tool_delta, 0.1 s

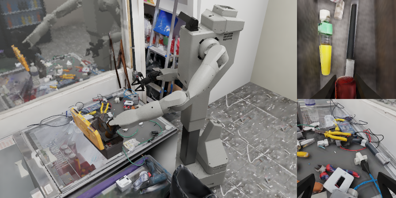R -118 1159 1869, -88 34 -33, -35 0 94, 89. L -284 1243 1306, -31 91 27, 78 8 63, 27. Camera 1307, 0 56 83, 100 0 0

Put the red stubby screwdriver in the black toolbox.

R498501500500500500499 L494504514499498500493
